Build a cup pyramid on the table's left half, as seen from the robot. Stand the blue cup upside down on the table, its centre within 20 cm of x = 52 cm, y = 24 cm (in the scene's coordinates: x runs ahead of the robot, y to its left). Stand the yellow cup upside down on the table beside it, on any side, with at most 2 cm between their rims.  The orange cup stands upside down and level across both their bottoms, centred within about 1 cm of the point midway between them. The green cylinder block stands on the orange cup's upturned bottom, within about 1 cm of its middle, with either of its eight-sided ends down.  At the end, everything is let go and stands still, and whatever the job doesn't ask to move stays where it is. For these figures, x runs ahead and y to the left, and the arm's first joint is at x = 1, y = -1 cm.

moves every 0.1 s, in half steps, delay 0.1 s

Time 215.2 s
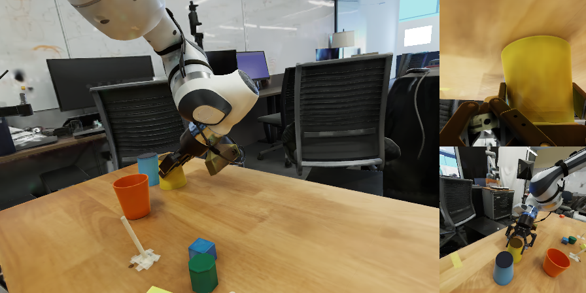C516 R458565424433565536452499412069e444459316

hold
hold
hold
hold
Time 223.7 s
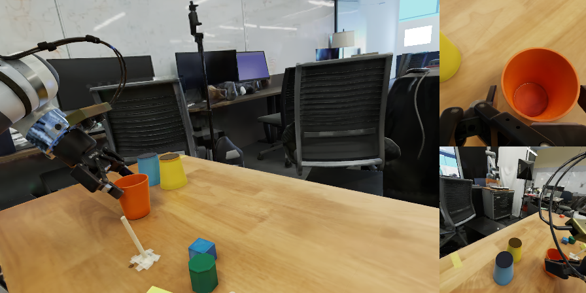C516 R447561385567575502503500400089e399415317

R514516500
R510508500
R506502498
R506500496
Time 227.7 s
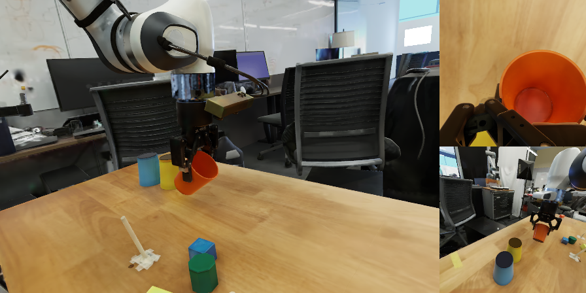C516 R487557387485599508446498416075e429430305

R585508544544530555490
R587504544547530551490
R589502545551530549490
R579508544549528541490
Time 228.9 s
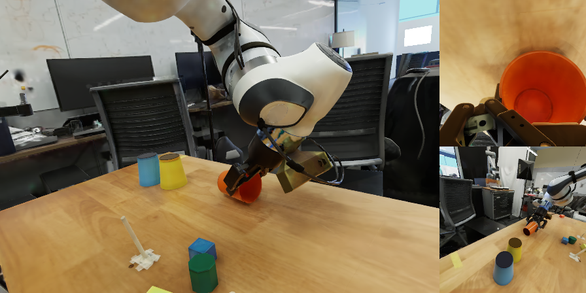C516 R507569392457577547424497435075e451462296

R506500514510498500490
R508500512508498498490
R508498510506498496490
R514492508496498488514
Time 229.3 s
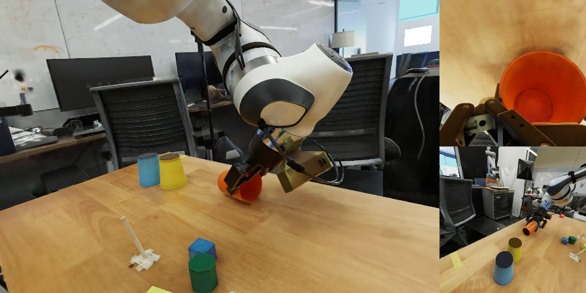C516 R507569392457577547424497435075e451462297

R520484505485498480514
R520482503471498469514
R518478497459500459507
R510476496453500455500
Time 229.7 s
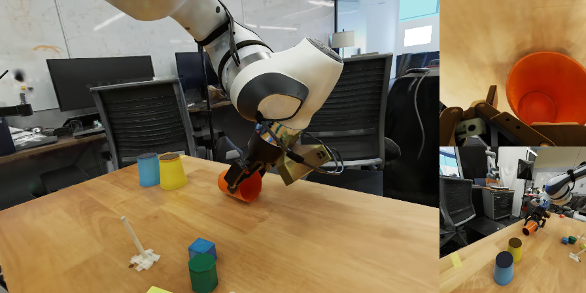C516 R509569394462583541425499434089e449460300

R500478492451502453500
R498482486451502453500
R497484480451502453500
R497486478451502455500
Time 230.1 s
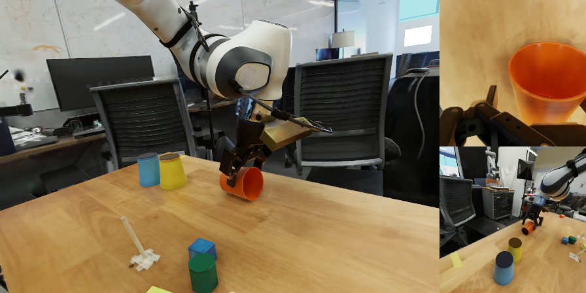C516 R509568397481596519425499433089e442451311

R497486480453504455500
R498488484455504455500
R500490486455502455500
R500494486457502455500
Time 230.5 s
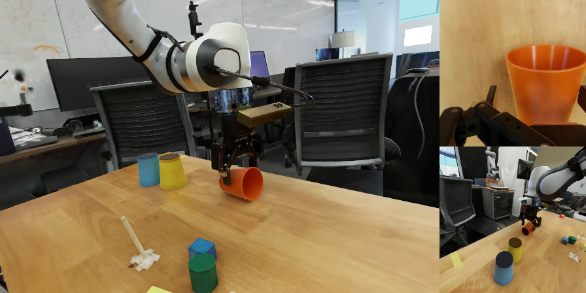C516 R508568396505599491425498434089e433447324

R498494484455502455500
R497494480455502457500
R499496482453504457500
R504500484455504457500
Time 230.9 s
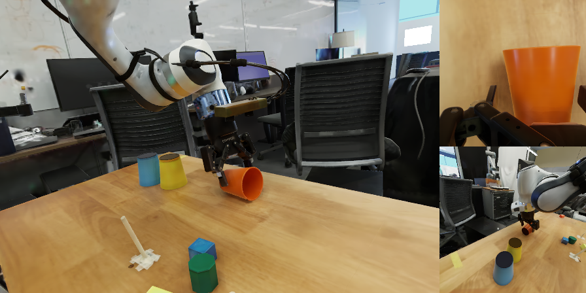C516 R507568395527591469426499433089e425448335

R510504488455504457500
R514508492459502461500
R518508493461502463500
R518508495473502473500
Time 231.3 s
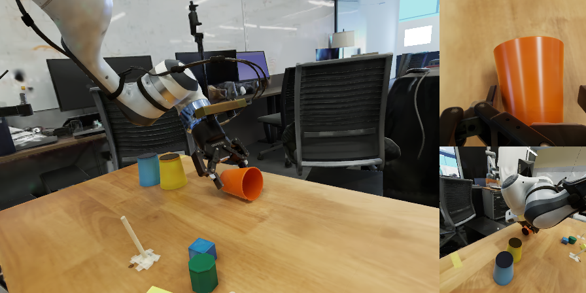C516 R506568393543575450425498434089e418453344

R518506497481502481500
R518502497490502488500
R518498495496502492500
R514496496
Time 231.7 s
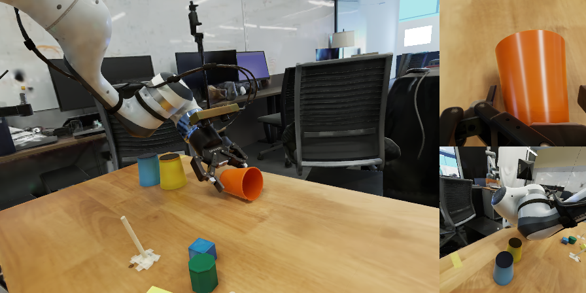C516 R507569394548568445425499433089e416458348

R510498496
R504500496
hold
R500504498
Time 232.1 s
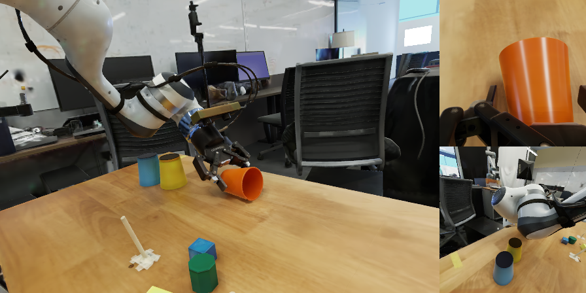C516 R508569393549567444425500434089e416458348

hold
hold
hold
hold
R498500500500502502460
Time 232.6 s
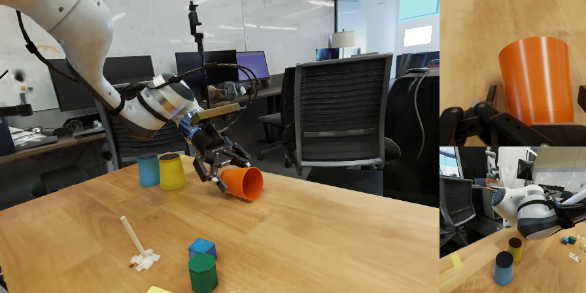C516 R508569393549567444425500434089e416459348

R498500500500502502460
R498500500500500502460
R498502502500500502460
R498490500500500502460
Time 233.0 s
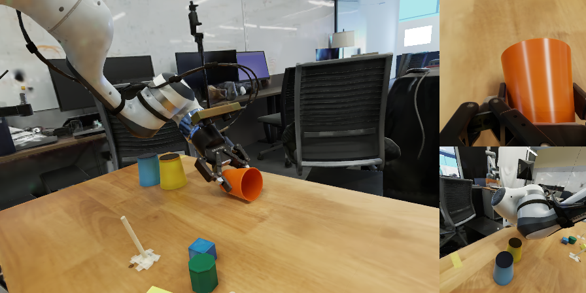C516 R509569393549567444424500434069e416459348

R498478500500500502460
R494448502502500504460
R490422504504498506490
R470394515517494518490
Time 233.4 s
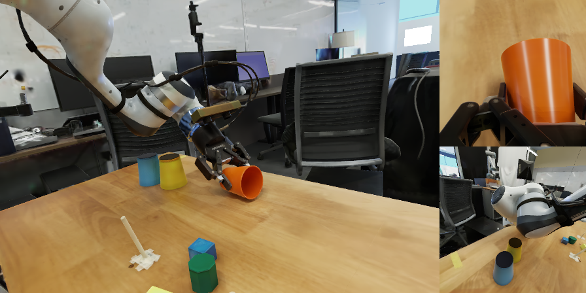C516 R509566394549567444424501435069e416457348

R449376521527490527490
R421380524537488541490
R405390529547484551490
R395420531552482555490
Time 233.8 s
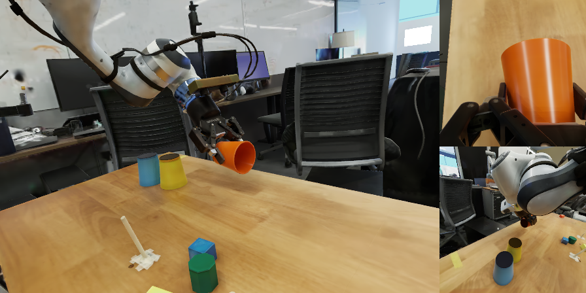C516 R503549401540581457426500433069e416444340

R393446529554480554490
R393468531552480555490
R393482531552480555490
R397484535552480555490
